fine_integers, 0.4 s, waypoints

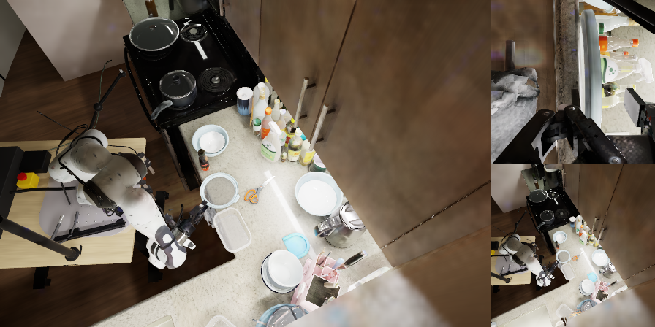R 478 -132 16, 64 77 1, 0 -1 100, 50. Camera 629 -678 1432, 3 47 -88, 100 -7 0
47758,-13157,1561,6572,18096,18379,5041

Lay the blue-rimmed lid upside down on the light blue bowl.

48371,-13215,1131,6800,18011,18103,2401
